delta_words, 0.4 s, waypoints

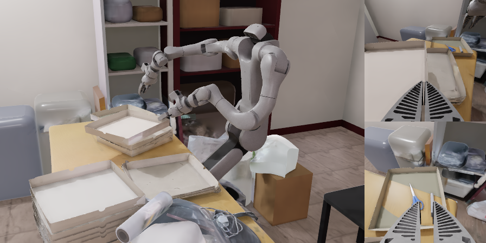R -278 704 2523, -41 79 45, 74 0 67, 30. L -126 729 2046, -67 55 49, 61 4 79, 3. Camera 919, 0 34 94, 100 0 0

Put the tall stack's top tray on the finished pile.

R right 0 tipaway 0 open 1 L right 17 down 29 away 104 cw 14 tipleft 1 close 3
